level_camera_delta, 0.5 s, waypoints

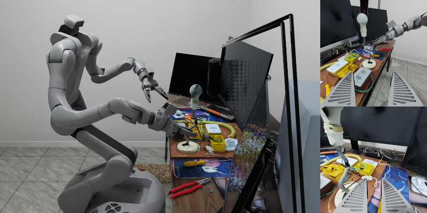R 154 594 1251, 80 47 36, 41 0 -91, 37. L -9 543 1608, 39 42 -82, -90 1 -43, 104. Base. Camera 760, 0 34 94, 100 0 0

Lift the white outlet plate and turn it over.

R500500500500500500502 L500500500500500500501 B524506500
